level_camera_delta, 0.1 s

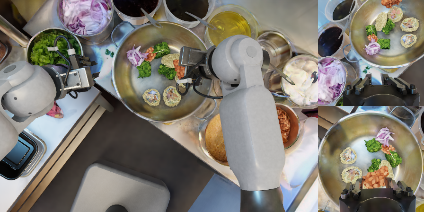R 136 793 179, -20 97 13, 11 -11 99, 47. L -114 760 176, 29 89 35, 22 29 -93, 21. Camera 949, 8 99 9, 100 -8 0

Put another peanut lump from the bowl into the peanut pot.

R555500468497501494494 L500500500500500500499
